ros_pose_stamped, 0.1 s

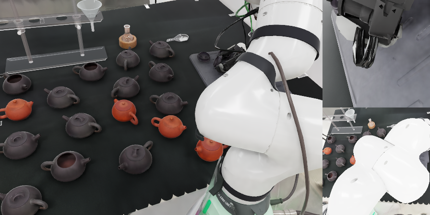R 567 -277 33, 40 66 -64, 85 -53 -1, 54, tips -13 -77 261, -14 2 267, -38 -48 187, -55 -49 184, -73 -50 175. Camera -247 307 724, 66 -27 -70, -35 -94 4
pose: {position: {x: 0.5673, y: -0.2766, z: 0.0327}, orientation: {x: -0.793, y: -0.434, z: -0.370, w: 0.211}}
gripper: {position: 0.0541}
thumb: {thumb_x: -0.0131, thumb_y: -0.0773, thumb_z: 0.2605}
index: {index_x: -0.0143, index_y: 0.0016, index_z: 0.2669}
middle: {middle_x: -0.0377, middle_y: -0.0483, middle_z: 0.1875}
ring: {ring_x: -0.0555, ring_y: -0.0487, ring_z: 0.1836}
little: {little_x: -0.0734, little_y: -0.0503, little_z: 0.1749}

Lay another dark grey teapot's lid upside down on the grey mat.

pose: {position: {x: 0.5751, y: -0.2711, z: 0.0410}, orientation: {x: -0.782, y: -0.436, z: -0.389, w: 0.220}}
gripper: {position: 0.0338}
thumb: {thumb_x: -0.0131, thumb_y: -0.0774, thumb_z: 0.2605}
